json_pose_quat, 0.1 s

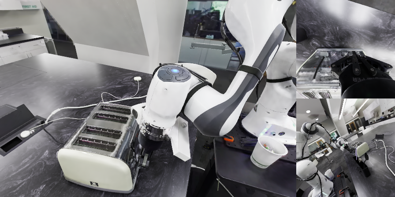R 476 365 91, 17 2 -98, -10 99 0, 0. Camera 395 639 550, 21 -80 -56, -96 -28 4
{"arm": {"position": [0.476, 0.365, 0.091], "rotation": [0.088, -0.051, 0.995, 0.006], "gripper": 0.000}}

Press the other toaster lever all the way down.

{"arm": {"position": [0.479, 0.366, 0.096], "rotation": [0.089, -0.049, 0.995, 0.005]}}
